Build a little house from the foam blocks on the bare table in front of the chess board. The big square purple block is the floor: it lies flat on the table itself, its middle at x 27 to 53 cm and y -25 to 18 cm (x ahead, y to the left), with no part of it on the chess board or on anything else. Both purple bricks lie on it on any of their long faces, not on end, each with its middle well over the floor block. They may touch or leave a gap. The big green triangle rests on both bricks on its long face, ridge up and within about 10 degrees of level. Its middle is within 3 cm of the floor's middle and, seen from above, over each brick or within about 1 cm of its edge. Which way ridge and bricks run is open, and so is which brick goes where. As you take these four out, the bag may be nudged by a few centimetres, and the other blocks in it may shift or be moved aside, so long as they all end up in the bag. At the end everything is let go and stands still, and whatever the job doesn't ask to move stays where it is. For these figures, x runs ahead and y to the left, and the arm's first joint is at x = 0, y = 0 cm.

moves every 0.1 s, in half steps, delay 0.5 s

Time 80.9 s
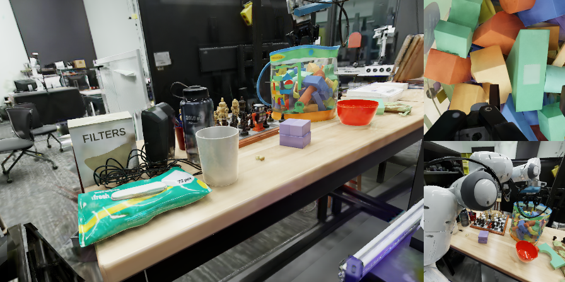C519 R601499518522598502403522487053e601450399

R493528493493504493500
R486556488483508487500
R487560489482508486500
R488572497482508481500
R492574499482508478500
R498568501486508481500
R506562505488506484500
R514548505495504489500
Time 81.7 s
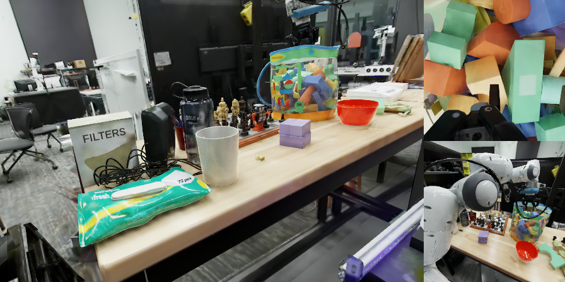C519 R600505516523597495403523488053e600453401

R520536503499502491500
R523524501501500494500
R523518501
R520516500
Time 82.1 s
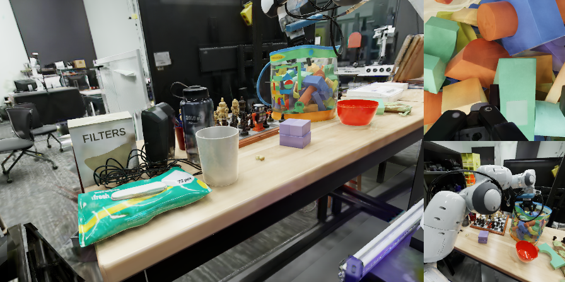C519 R598517514529594485405528489053e597459406

R517516500
R514510499
R513506498
R512500499
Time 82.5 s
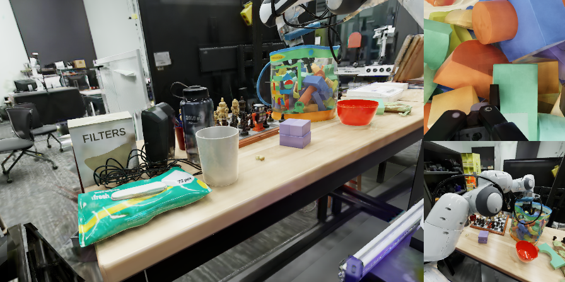C519 R600522514531593482405530490053e596462408

R509496499
R509494499
R507494500
R506496495503500498460
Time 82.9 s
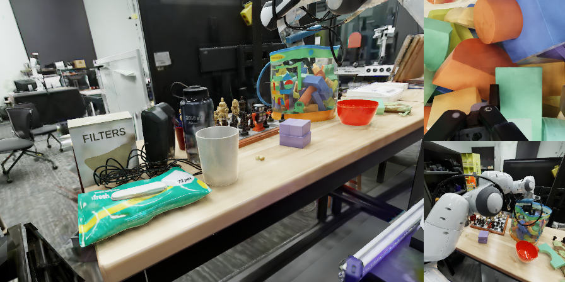C519 R601525515532593482405530490053e597462408

R503498493500500497460
R500502493500500497460
R499504496500500497460
R499504498500500500468
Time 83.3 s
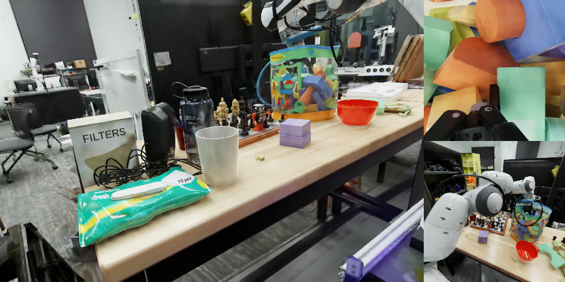C519 R602524515532593483405530490053e597461408

R500504500500500500469
R501502502500502500469
R501500502500502500469
hold
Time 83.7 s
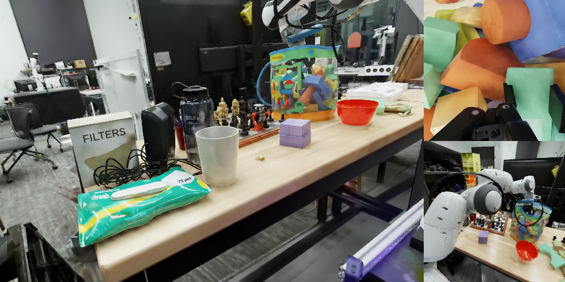C519 R602524514533593484406531489031e597460406

hold
hold
hold
hold
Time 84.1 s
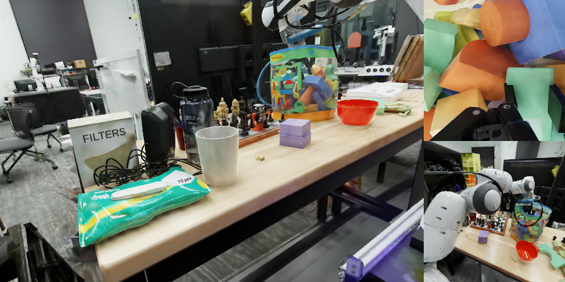C519 R603524514533593484406532490031e596459406

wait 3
R494490502
R488480501
R485468496
R483460493498498501490
R479442485500492503490
R476424478500488507490
R473398473499474513490
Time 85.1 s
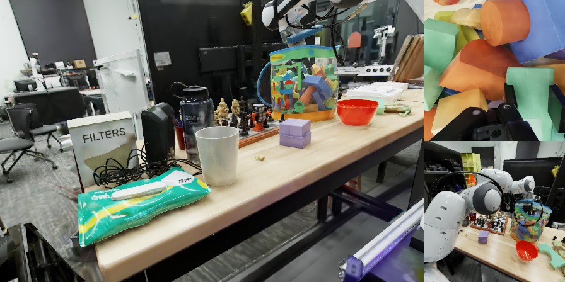C519 R602523514533593484406532490031e596459406

R472378471500462517490
R470378472499454523490
R470386472499450526490
R470404472497448527490
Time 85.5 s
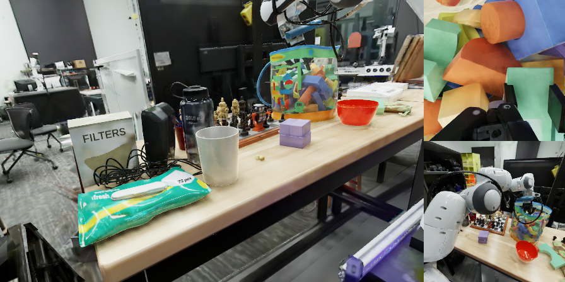C519 R600517514533594486406531490031e597458405

R471418474496448525490
R473434473496452522490
R473446473496454522490
R474458472497458520490
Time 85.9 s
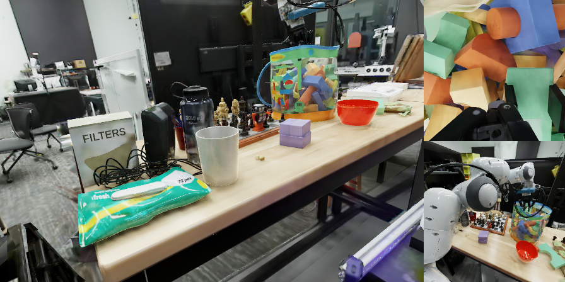C519 R596499512527596493407524474031e598452400

R478466469496462518490
R481474467496466515490
R484480467495470514490
R490488473495478511490
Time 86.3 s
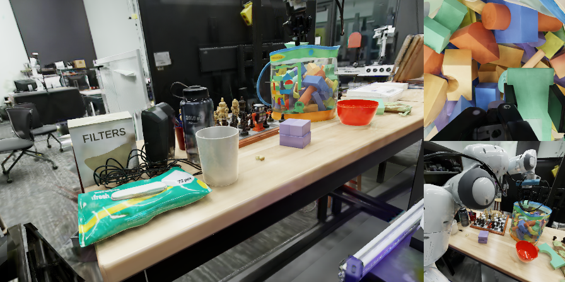C519 R591488509517599499413515454031e601447395

R495496479496484508490
R498500484496488505490
R499502486496490505490
R499502488496492505490
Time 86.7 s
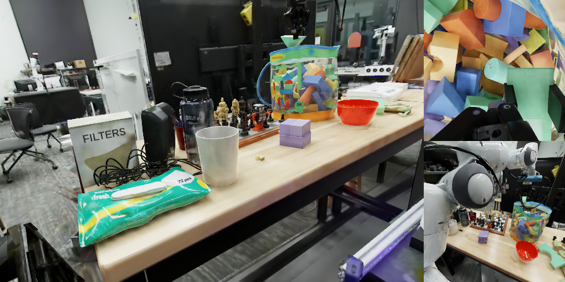C519 R588483506511599501420509441031e602445393

R499502488498492504490
R500500490498494504490
R501498492
R499498496
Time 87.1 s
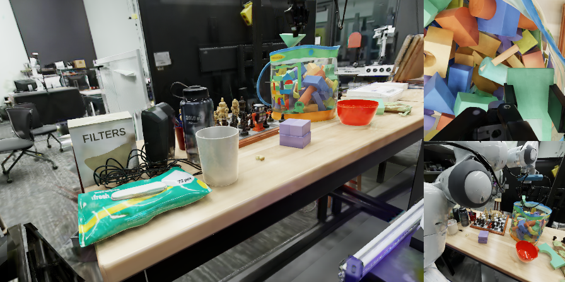C519 R588482505509600500422508438031e603444391

hold
hold
R500502503
R501502504
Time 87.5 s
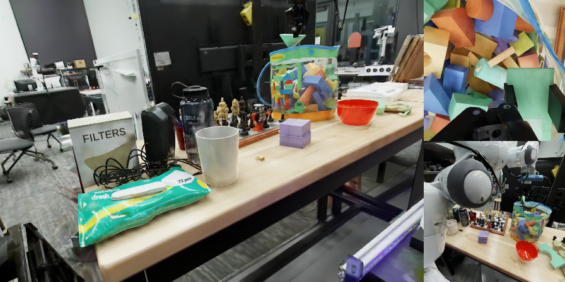C519 R588482504508600499423505436031e604443391

R501500504
R501500504
R501500504
R501500504
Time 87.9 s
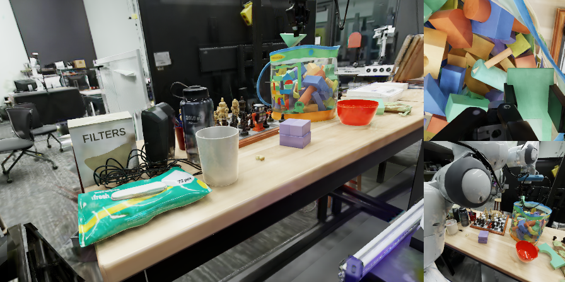C519 R587482503507600499424505435031e604442390

R501500504
R491490491501488504490
R481482477500476510490
R470476458500464517490
R466474443501458522490
R465484431499452523490
R468494425499450523490
R469510419496450522490
R469524419496450522490
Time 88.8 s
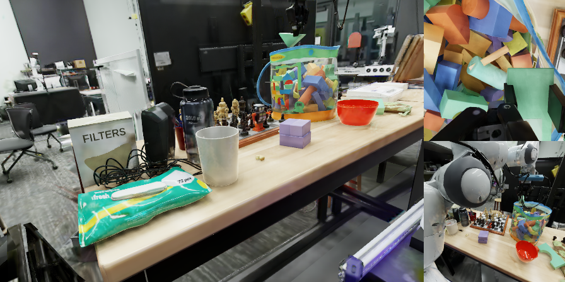C519 R585480502504600499430502429031e605441388

R471536419496448522490
R473544418498448521490
R476552419498448521490
R476556416498448521490
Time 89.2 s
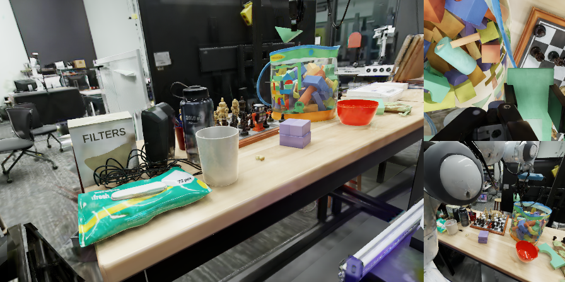C519 R580478493493600499449495414031e607436380

R476560416498448521490
R479564416499450523490
R480566418499450523490
R480568418500450520490
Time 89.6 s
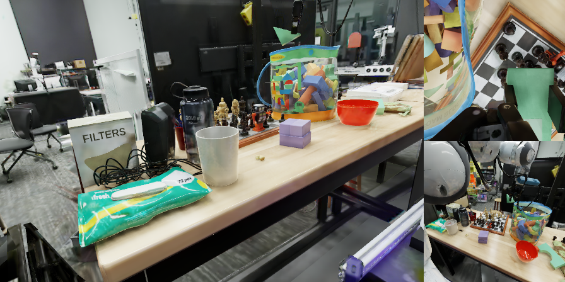C519 R575483482483598493473489404031e610433372

R485548439501464514490
R485548442501464514490
R484550440500462517490
R486542451501468514490
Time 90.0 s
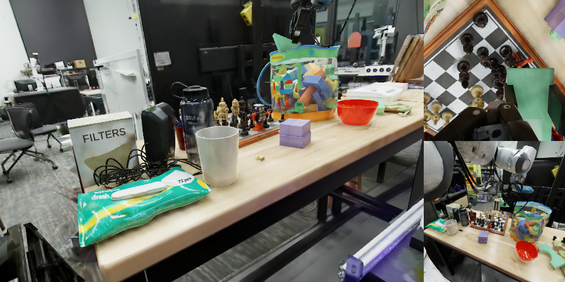C519 R572492471476596485500485401031e613430365

R486548446501468514490
R483552443502464516490
R483544448502468513490
R482550444502466516490
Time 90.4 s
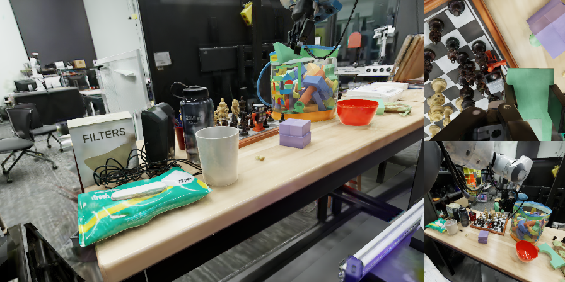C519 R569501462472594478521484404031e614429361

R482554441502464516490
R484548447501468514490
R485554445503468515490
R482558441503466515490
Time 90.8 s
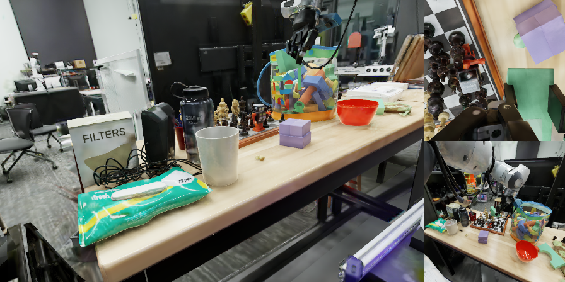C519 R568509455470591472538485409031e615429359

R483554443503466515490
R484558440503466515490
R484562440503468515490
R485552449505472514490
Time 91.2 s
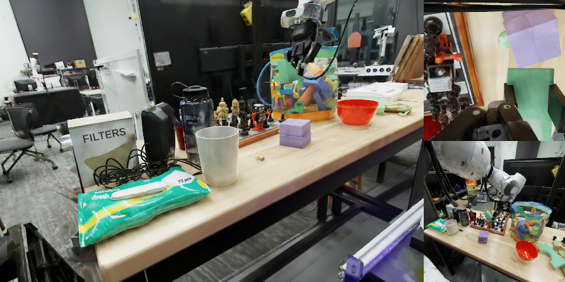C519 R566518447469589467554487417031e615429358

R488552452504476512490
R488548459505480511490
R491536470504484509490
R491534477503488508490
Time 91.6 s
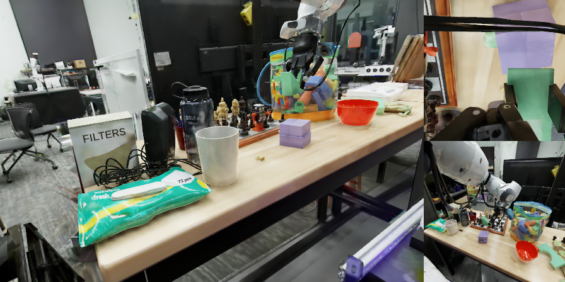C519 R565528439470587461568491427031e615429357

R491530484505492506490
R493524490504494505490
R491522494502496503490
R492520499
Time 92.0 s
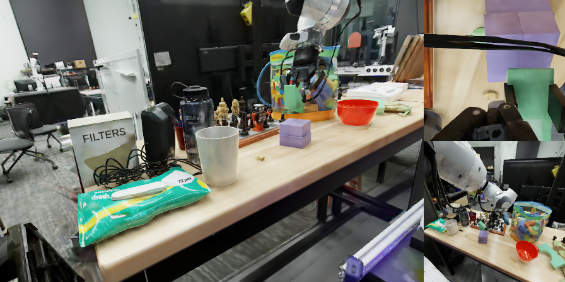C519 R564537432470586459575495434031e615428357

R491520501
R491520504
R491522504
R489518505
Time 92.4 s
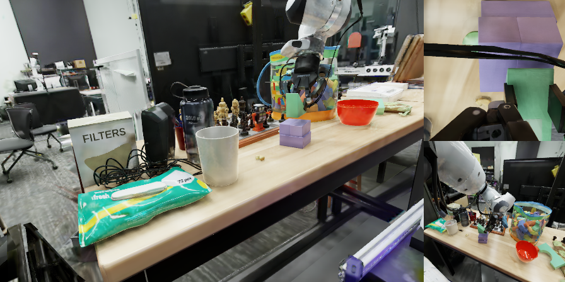C519 R564541430470586459577496437031e614428357

R489518505
R490516507
R490512507
R490508507
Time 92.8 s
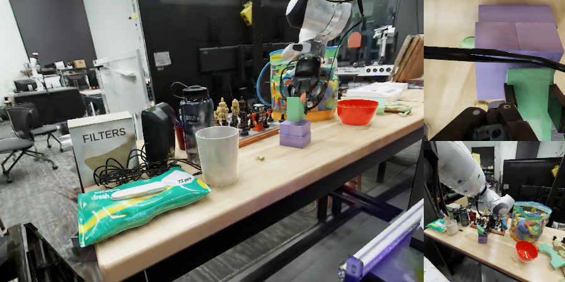C519 R564544429470586459577497437031e614429357

R489504505
R489502505
R490502507
R495500506
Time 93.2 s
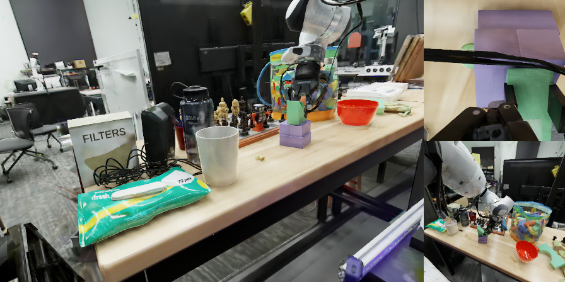C519 R564546429470586459577497437031e614429358

R497500507
R499498506
R499498506
hold
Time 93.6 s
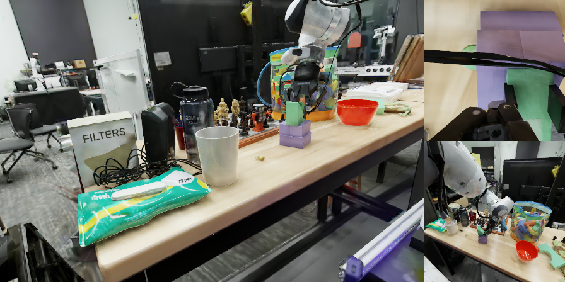C519 R563547429470586459578498437031e613429359

hold
hold
hold
hold
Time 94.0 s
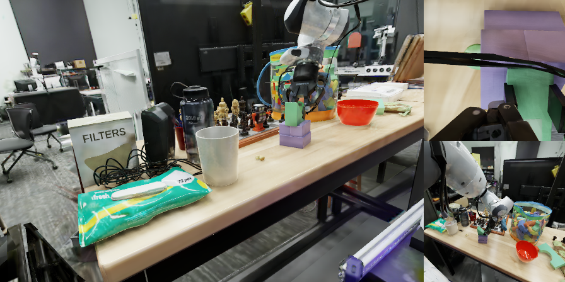C519 R563547430470586459578498437031e613429359

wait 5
R500498497500500500535
R500498497500500500535
R500498497500500500535
R500498497500500500527
R500494497510500493518
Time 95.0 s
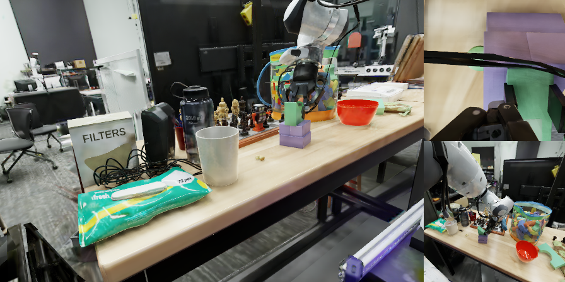C519 R563547430470586459578498437031e613429360

R502490499521500485508
R502486499533500474500
R502482496544502466500
R501478487549502462500
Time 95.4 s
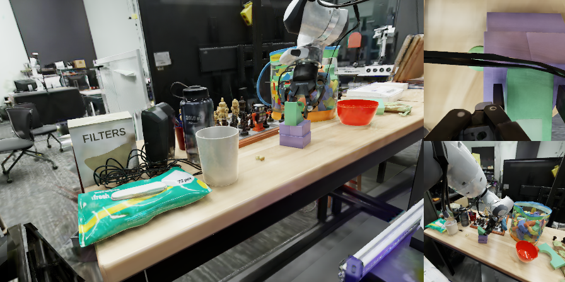C519 R563547430470586459578498437057e613429359

R501478484552504463500
R503480483552504463500
R504482485553504464500
R502486486553504464500
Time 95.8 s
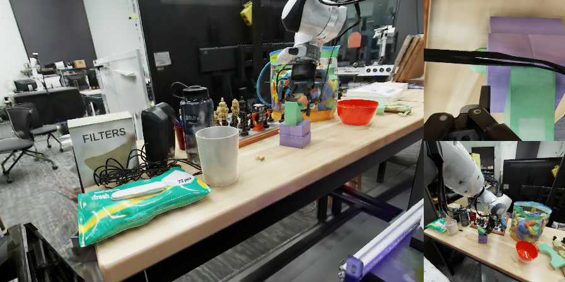C519 R562546431478592467579497439065e614428355

R501488487554504466500
R502492489554504466500
R503494490554504466500
R503496493555504467500
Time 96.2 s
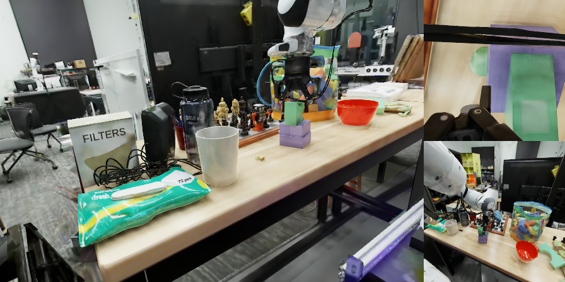C519 R561543429496599488579496439065e616428344

R503498498554504469500
R504502499554502469500
R503504500554502469500
R504506502554502469500
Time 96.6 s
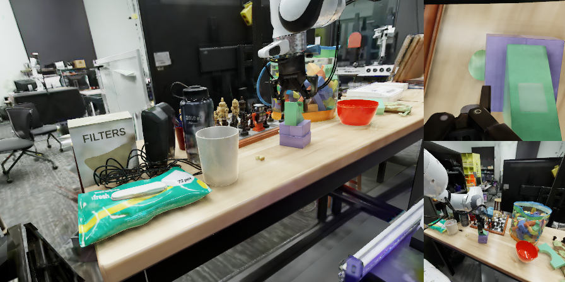C519 R559541426515598511579495438065e616428336

R504506502553502467500
R505508504550502466500
R502512506548502468500
R500514510548502468500
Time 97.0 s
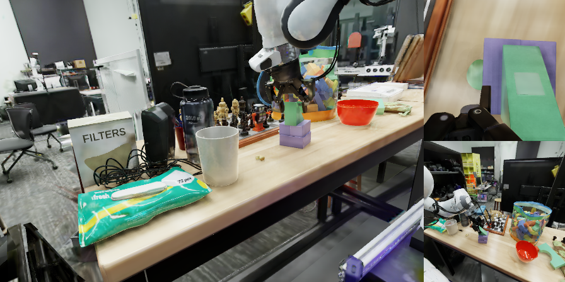C519 R558542425531589534578496438065e614429331

R495514514547502469500
R489514515548502470500
R486516515544500473500
R481520514530500483500
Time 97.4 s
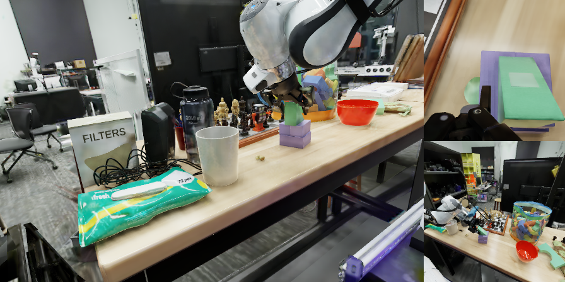C519 R559542424546570554578497437065e608429331

R478524511516500495500
R480520510507502503500
R483510510506500505500
R486502508506500505500
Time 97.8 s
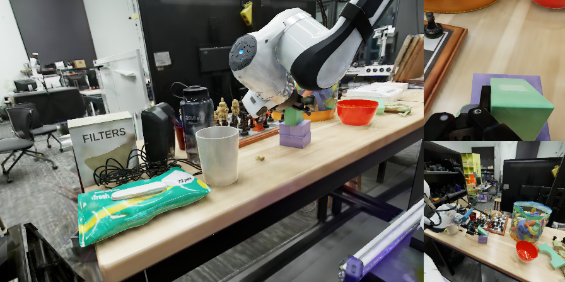C519 R562542424558544569577497437065e602429341

R486500505506498505500
R491500504505498504500
R494502502
hold
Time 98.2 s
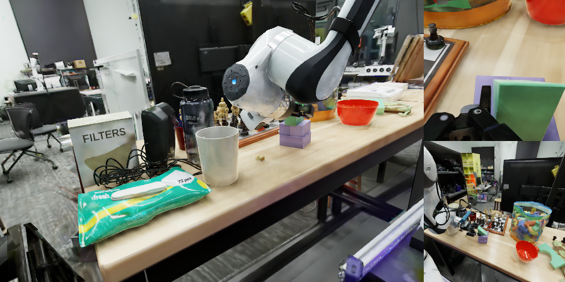C519 R561545425560539570577496436065e597430352

hold
hold
hold
hold
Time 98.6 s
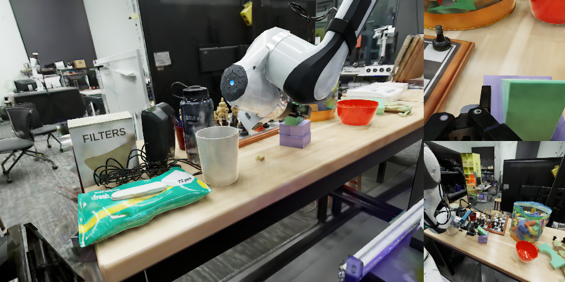C519 R559544426559538571577500437065e597431354

hold
R502498499500500500460
R502498499500500500460
R502498499500500500460
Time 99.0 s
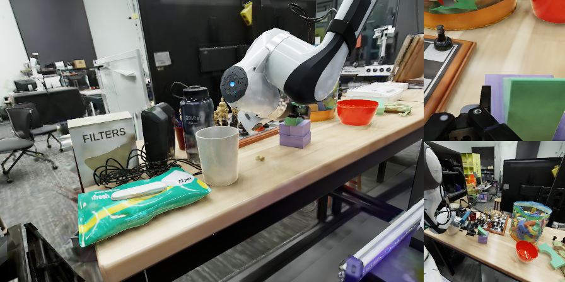C519 R559545426559538571577500436065e597431354

R502498499500500500460
R502498499500500500460
R502498499500500500466
R502486499500500500467
R502472499500500500468
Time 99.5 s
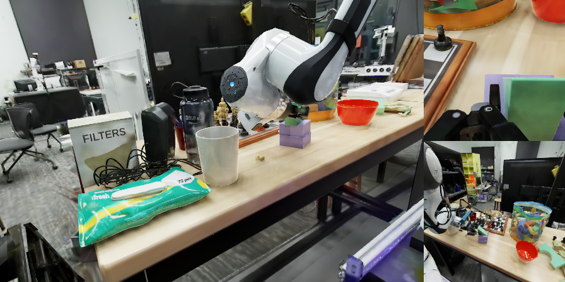C519 R559545426559538571577500436043e597431355

R502458499508506511468
R502446499516512523490
R499456498541526554490
R500470497565540579490
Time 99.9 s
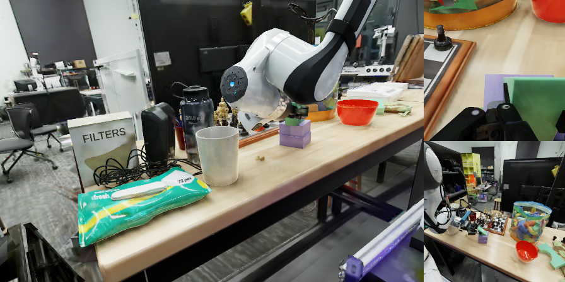C519 R559545426559538571577500436032e597431354

R503486498579550599490
R505500496585554607490
R506506495587556610490
R506506495588558612490
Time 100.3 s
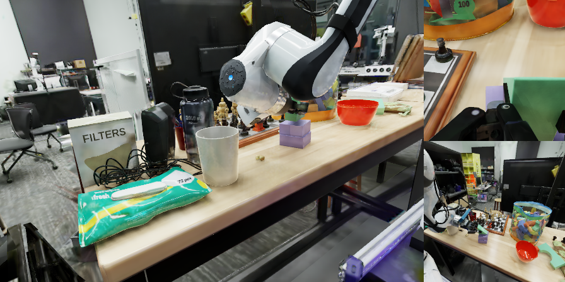C519 R559539426560537571573513433032e598430349

R506506495590558610490
R506506495590558610490
R506506495591556612490
R506504495591556612490
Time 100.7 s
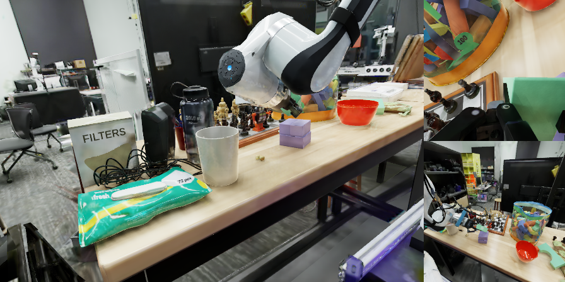C519 R558537427560536571533570437032e599430345

R506504495591558612490
R505502496591558612490
R505504496591558612490
R505506496591558612490
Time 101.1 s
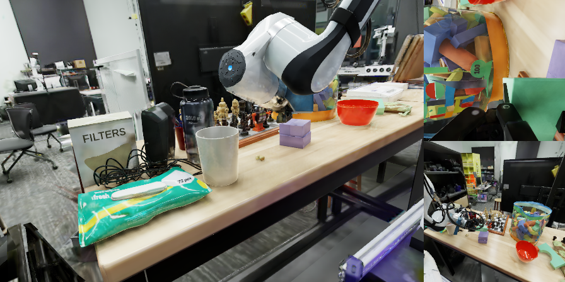C519 R558537427560537571472593476032e599430344

R507512500573546590490
R510516503553534570490
R512524506536524550490
R511530509528518539490
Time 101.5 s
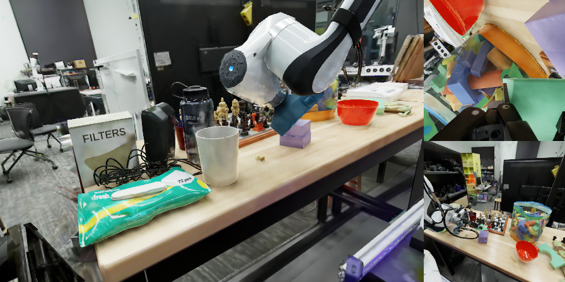C519 R558536427560537571427562530032e599430343

R510534510518510524490
R505538511509504516490
R503538508501502509490
R504532505
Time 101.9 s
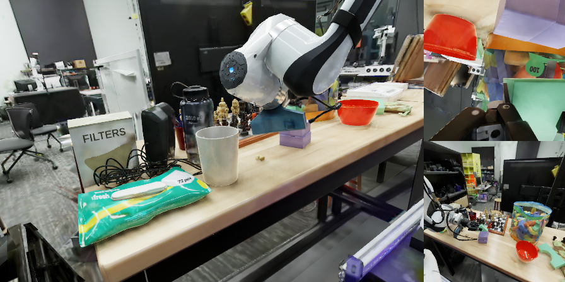C519 R559537427561538570421515560032e599430343

R502530503
R501528502
R501524502
R500522500
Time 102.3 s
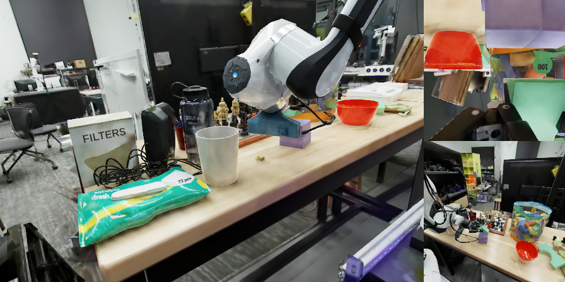C519 R560539429560537571424501565032e598430346

R500520500
R500516500
R500512500
R498508501
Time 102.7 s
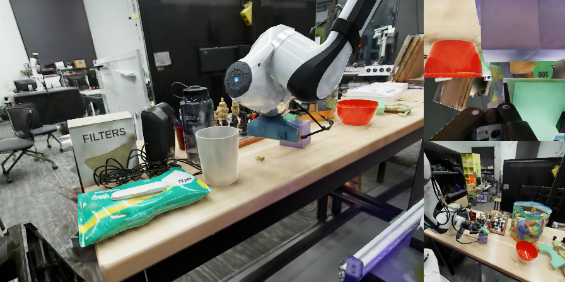C519 R561542429560539570424500565032e598430350

R498506501
R498504501
R498504501
R498504501
